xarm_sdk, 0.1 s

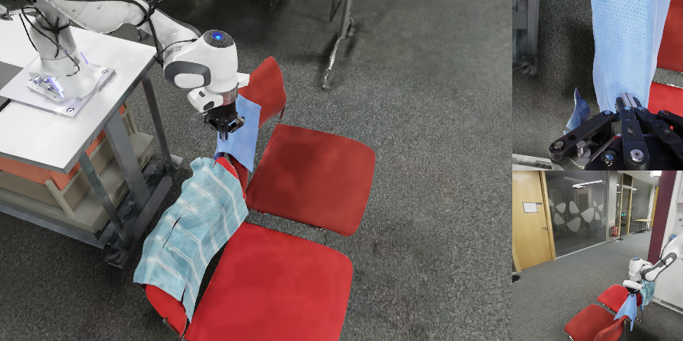R 568 -50 785, -1 -1 -100, 98 21 -1, 0. Camera 938 -782 1705, -21 56 -80, 94 35 0
arm.set_servo_cartesian([567.9, -49.9, 784.5, -179.3, 0.3, 101.9])
arm.set_gripper_position(4)

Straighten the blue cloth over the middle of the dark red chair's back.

arm.set_servo_cartesian([578.1, -70.4, 806.3, -180.2, -0.3, 102.7])
